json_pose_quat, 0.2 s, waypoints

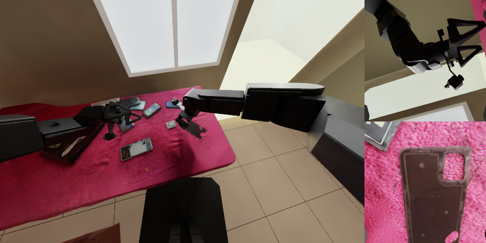R 534 -17 63, -2 2 -100, 81 -59 -3, 99. L 484 222 187, 0 -100 1, 34 0 -94, 99. Base. Camera 220 24 563, 53 -1 -85, 0 -100 1
{"right": {"position": [0.534, -0.017, 0.063], "rotation": [0.015, -0.892, -0.452, 0.006], "gripper": 0.099}, "left": {"position": [0.484, 0.222, 0.187], "rotation": [0.125, 0.122, 0.695, -0.698], "gripper": 0.099}, "base": [0.000, 0.000, 0.000]}

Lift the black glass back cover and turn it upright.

{"right": {"position": [0.538, -0.020, 0.063], "rotation": [0.009, -0.893, -0.451, 0.002]}, "left": {"position": [0.483, 0.221, 0.183], "rotation": [0.123, 0.121, 0.695, -0.698], "gripper": 0.100}, "base": [0.000, 0.000, -0.001]}
